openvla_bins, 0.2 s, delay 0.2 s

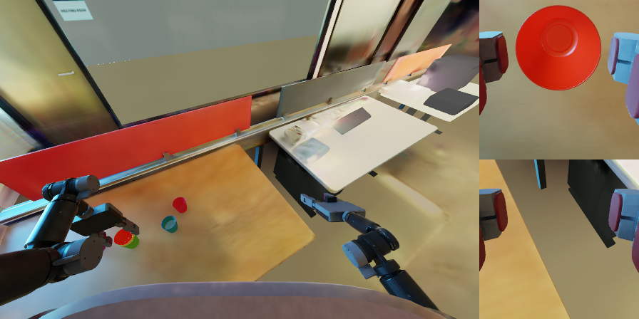R 398 199 867, -2 -5 100, 100 -1 2, 105. L -581 389 817, 1 69 72, 91 -31 28, 106. Base. Camera 972, 0 -69 -73

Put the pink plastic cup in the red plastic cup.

128 128 128 128 128 128 253 125 118 118 129 126 131 255 128 128 128
